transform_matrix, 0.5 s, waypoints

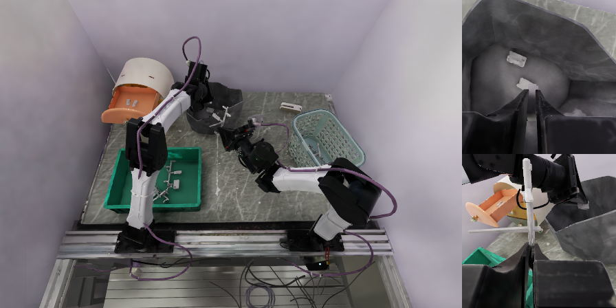R 339 38 244, 82 54 18, 56 -73 -39, 6. L 574 98 156, 75 -17 -64, 5 -95 31, 11. Camera -125 37 852, 51 -4 -86, -1 -100 4
right matrix: 0.083 0.562 0.823 0.339 -0.423 -0.728 0.539 0.038 0.902 -0.393 0.177 0.244; gripper: 0.006
left matrix: 0.660 0.046 0.750 0.574 0.262 -0.950 -0.172 0.098 0.704 0.310 -0.639 0.156; gripper: 0.011

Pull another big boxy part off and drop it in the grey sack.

right matrix: 0.130 0.507 0.852 0.346 -0.498 -0.710 0.498 0.035 0.857 -0.489 0.160 0.231; gripper: 0.000
left matrix: 0.606 0.040 0.794 0.585 0.245 -0.960 -0.138 0.103 0.756 0.279 -0.592 0.165; gripper: 0.000
